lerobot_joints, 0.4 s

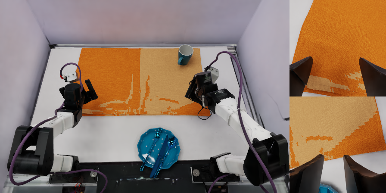R joints 17 73 51 -27 12 36, 323 -222 145, 68 -1 -74, -30 -92 -26, 36. L joints -5 78 28 21 -11 -19, 368 293 97, 87 11 -47, 23 -95 19, 85. Camera -168 11 964, 51 -1 -86, -1 -100 1
{"right_j1.pos": 17.2, "right_j2.pos": 72.8, "right_j3.pos": 51.3, "right_j4.pos": -27.3, "right_j5.pos": 12.4, "right_j6.pos": 36.4, "right_grip.pos": 42, "left_j1.pos": -5.2, "left_j2.pos": 77.9, "left_j3.pos": 28.3, "left_j4.pos": 21.1, "left_j5.pos": -11.0, "left_j6.pos": -18.5, "left_grip.pos": 100}

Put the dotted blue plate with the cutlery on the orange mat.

{"right_j1.pos": 21.7, "right_j2.pos": 59.7, "right_j3.pos": 43.3, "right_j4.pos": -35.2, "right_j5.pos": 8.7, "right_j6.pos": 43.9, "right_grip.pos": 42, "left_j1.pos": -5.2, "left_j2.pos": 77.9, "left_j3.pos": 28.3, "left_j4.pos": 21.1, "left_j5.pos": -11.0, "left_j6.pos": -18.5, "left_grip.pos": 100}
